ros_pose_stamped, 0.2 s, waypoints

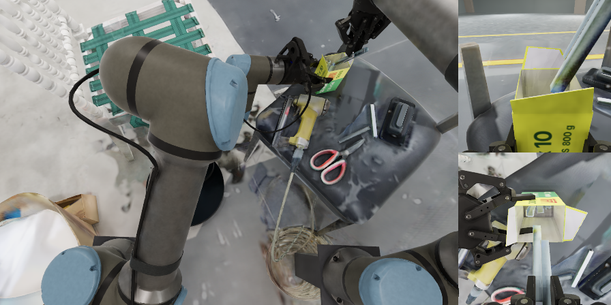R 552 -288 208, -22 -6 -97, 25 -97 1, 17. L 580 -263 76, 24 -91 -34, -97 -26 0, 54. Camera 76 3 759, 33 3 -95, 4 -100 -2
right_pose: {position: {x: 0.5523, y: -0.2881, z: 0.2082}, orientation: {x: 0.985, y: 0.126, z: -0.114, w: 0.018}}
right_gripper: {position: 0.0166}
left_pose: {position: {x: 0.5796, y: -0.2631, z: 0.0758}, orientation: {x: 0.649, y: -0.499, z: 0.454, w: 0.351}}
left_gripper: {position: 0.0540}

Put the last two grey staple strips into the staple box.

right_pose: {position: {x: 0.5604, y: -0.2857, z: 0.1941}, orientation: {x: 0.980, y: 0.126, z: -0.152, w: 0.022}}
right_gripper: {position: 0.0003}
left_pose: {position: {x: 0.5796, y: -0.2630, z: 0.0759}, orientation: {x: 0.650, y: -0.499, z: 0.454, w: 0.350}}
left_gripper: {position: 0.0140}
